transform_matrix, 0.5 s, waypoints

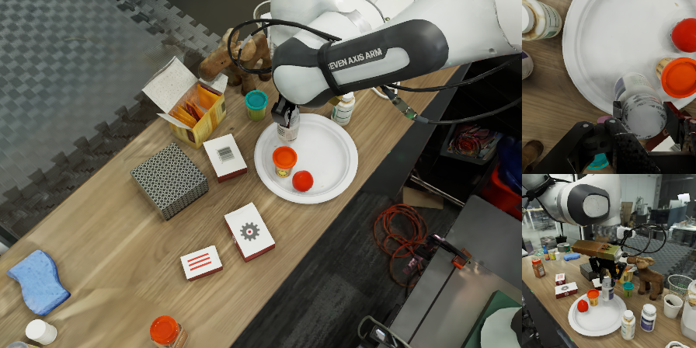R 588 -58 119, -1 1 -100, -27 96 1, 39. Camera 281 404 898, 30 -36 -88, -77 -64 0
matrix: -0.964 -0.266 -0.011 0.588 -0.266 0.964 0.007 -0.058 0.009 0.010 -1.000 0.119; gripper: 0.039

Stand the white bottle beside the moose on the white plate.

matrix: -0.966 -0.259 0.000 0.583 -0.259 0.966 0.002 -0.051 0.000 0.002 -1.000 0.081; gripper: 0.000
